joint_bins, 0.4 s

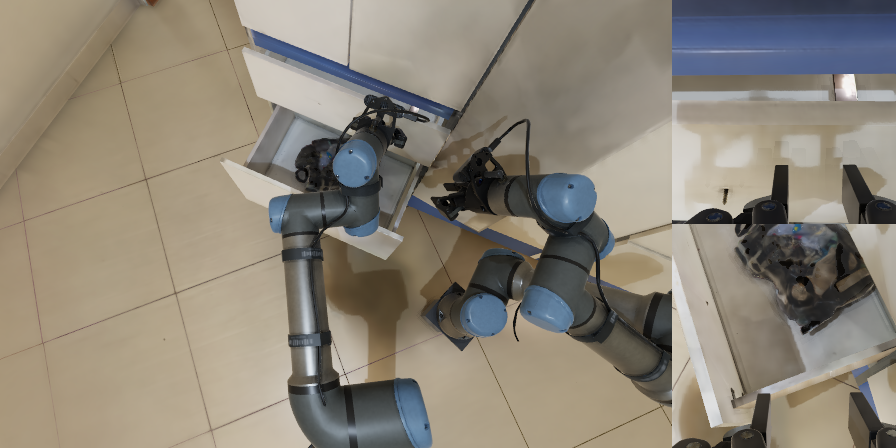R joints -75 -45 -112 -83 84 12, 309 -389 502, 50 2 -86, 1 -100 -2, 42. L joints -129 -126 -50 -50 68 20, 532 -434 496, 26 -70 -67, -94 -35 0, 29. Camera 293 -14 1269, 18 -19 -97, -71 -70 0

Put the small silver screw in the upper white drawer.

128 128 128 128 128 128 121 121 108 134 62 189 128 81
